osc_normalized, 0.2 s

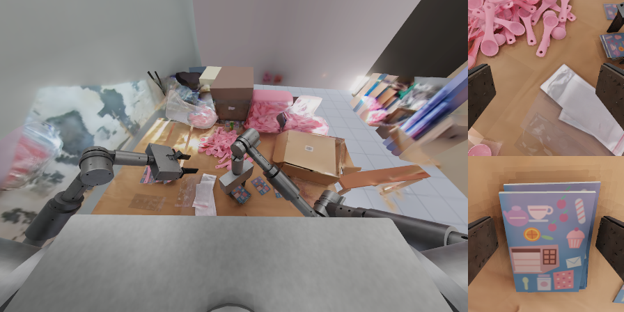R 346 -16 25, -1 -1 -100, 65 -76 0, 77. L 408 190 148, 39 -59 -71, -83 -56 1, 78. Base. Head 0 52. Camera 83 0 637, 61 0 -79, 1 -100 1

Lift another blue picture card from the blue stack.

[0.004, 0.001, 0.011, 0.000, 0.000, 0.000, -0.99, 0.000, 0.000, 0.000, 0.000, 0.000, 0.000, -1.00, 0.000, 0.000, 0.000, 0.000, 0.000]
